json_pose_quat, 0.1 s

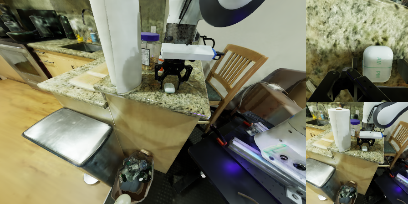R 370 335 12, -1 0 -100, 46 89 0, 67. Camera 96 574 240, 64 -38 -66, -46 -88 6
{"arm": {"position": [0.370, 0.335, 0.012], "rotation": [0.006, -0.239, -0.971, 0.000], "gripper": 0.067}}

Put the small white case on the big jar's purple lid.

{"arm": {"position": [0.370, 0.334, 0.015], "rotation": [0.004, -0.235, -0.972, -0.001]}}
